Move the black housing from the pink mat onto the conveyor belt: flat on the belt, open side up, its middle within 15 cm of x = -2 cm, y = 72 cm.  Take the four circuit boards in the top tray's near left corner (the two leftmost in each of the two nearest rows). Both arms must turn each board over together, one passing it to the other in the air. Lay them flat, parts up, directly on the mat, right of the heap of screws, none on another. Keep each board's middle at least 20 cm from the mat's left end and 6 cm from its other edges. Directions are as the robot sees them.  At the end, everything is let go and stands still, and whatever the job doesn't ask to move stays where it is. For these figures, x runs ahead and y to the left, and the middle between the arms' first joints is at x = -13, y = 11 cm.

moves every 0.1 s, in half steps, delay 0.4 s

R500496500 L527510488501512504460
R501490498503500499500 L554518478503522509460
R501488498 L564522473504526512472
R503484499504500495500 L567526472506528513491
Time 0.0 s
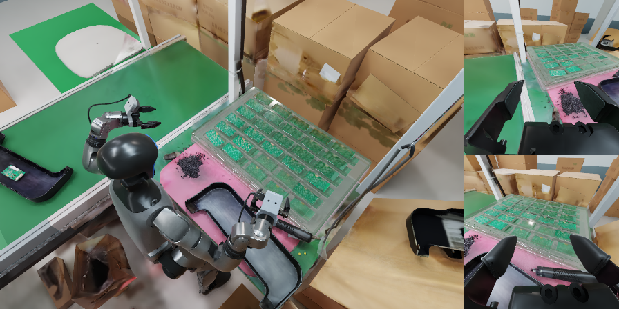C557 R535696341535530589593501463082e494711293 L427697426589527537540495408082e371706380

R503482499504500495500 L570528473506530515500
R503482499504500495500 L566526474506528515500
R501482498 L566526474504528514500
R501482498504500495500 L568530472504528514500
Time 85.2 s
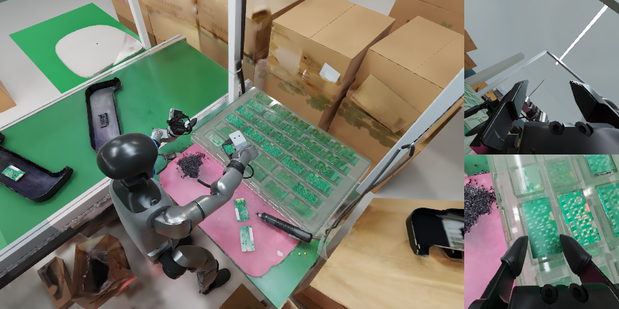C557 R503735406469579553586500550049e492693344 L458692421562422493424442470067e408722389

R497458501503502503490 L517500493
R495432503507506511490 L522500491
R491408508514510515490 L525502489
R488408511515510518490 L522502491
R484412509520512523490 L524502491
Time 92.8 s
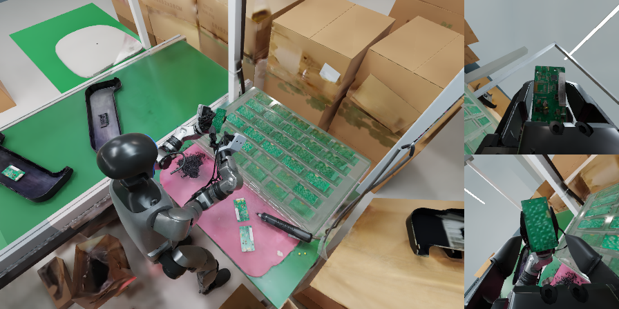C557 R488690403480493598565573518067e476716343 L490682412568427487428438470047e428718389

R525498458520498511500e520528441 L497542465538498524490
R522492461522496510500 L498542461540500524490
R518488464524494510500 L500540462540500524490
R525494464521496511500 L502542463540500524490
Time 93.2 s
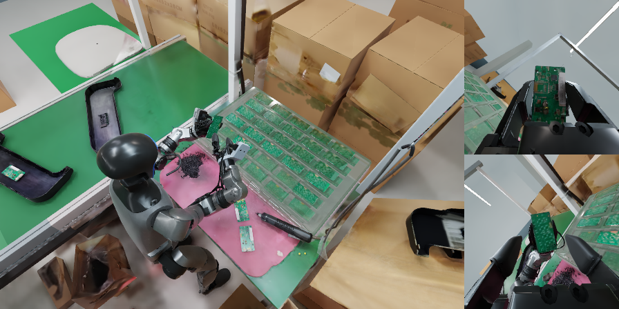C557 R490691396480488597563574522067e479719337 L487690410574436480433435463047e423720390

R529498465519498513500 L501542465540500526490
R530500466519500513500e510512451 L503542465540498526490
R531500464520500511500e510510451 L501540465540498526490
R529496465520500511500 L501540465538498525490
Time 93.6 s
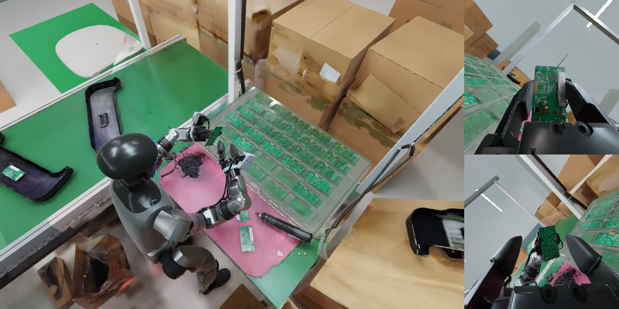C557 R494691389478476595558575533067e481723328 L486698403582454467443436449047e418721390

R525492468521498511500 L501540466540500526490
R530498466520500511500 L502542469540500524490
R535500465520502511500 L502542469540498526490
R535500465520502511500 L503544467538498525490
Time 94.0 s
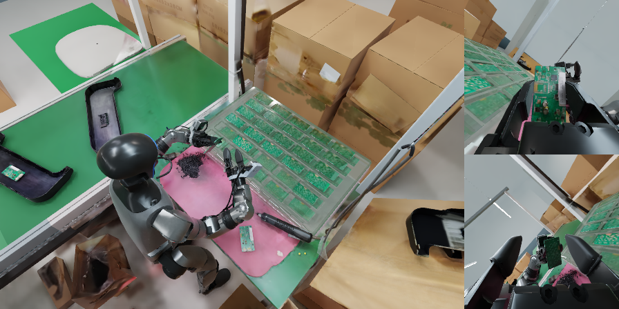C557 R499691383479463591552574542067e482725320 L487707396588480458454442432047e413721390

R535500465519500513500 L502542469538498525490
R534502463519500513500 L501544471540498526490
R534502463519502513500 L501546471540498526490
R534502463518502510500 L501546471540498526490
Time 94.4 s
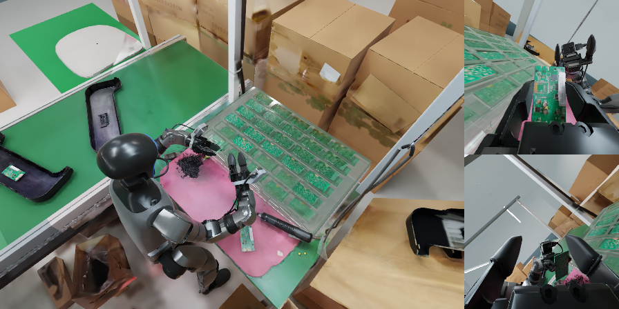C557 R504691378481452585546572551067e483726317 L487714390589504455462453420047e411721391

R534500463518502510500 L503546472540498526490
R534500463518502510500 L503544473540496524490
R534502463519502513500 L503548473540496524490
R534502461520502511500 L503550472538498524490
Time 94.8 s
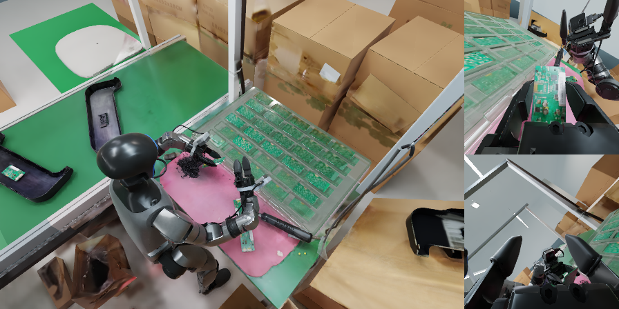C557 R508692373483442580541570559067e483726315 L487721384587526458468465412047e410721391

R534502461518502510500 L505554472540498526490
R532502462518502510500 L506558475538498525490
R522500474512500508500 L504542487526498517490
R517500480509502505500 L506538496516496510490
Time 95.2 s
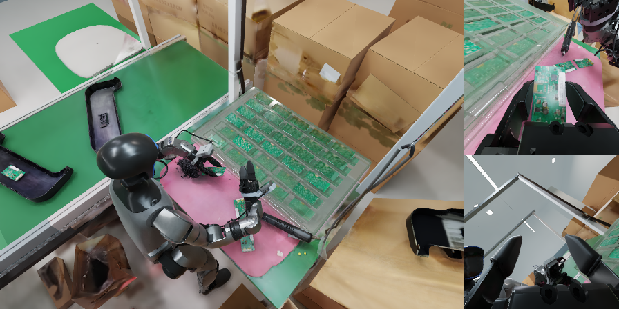C557 R512692368487433573535566567067e485725313 L487730378581548466472482406047e413721391

R513498486508502503500 L508536503508496503490
R513498486506502502500 L512534502506496500490
R511496487506502502500 L510530501
R511496487 L509524503
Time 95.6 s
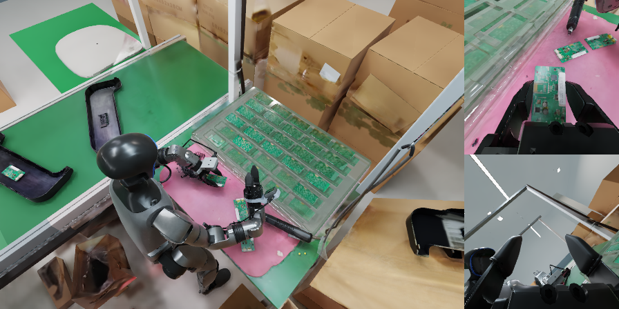C557 R516693363491426567531562572067e486724312 L488739373573564476472496404047e418721389

R508496488 L508518503503496499490
R510496491504502501500 L508514503
R508496490 L508514503
R510496491 L508514503
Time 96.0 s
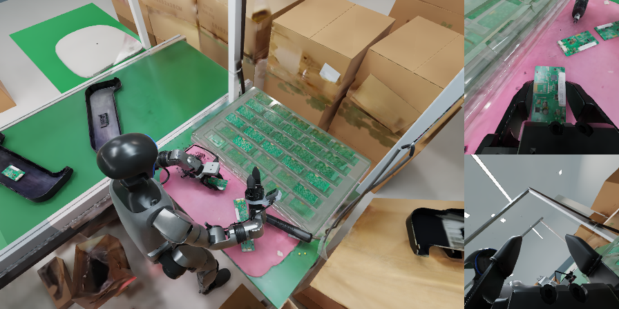C557 R518693361492424565530560574067e487724311 L489745373572566479472499404047e418722389

R508496490504502499500 L508514503503498499490
R507496492 L508506503
R504496493 L505502504
R504496495 L503502503
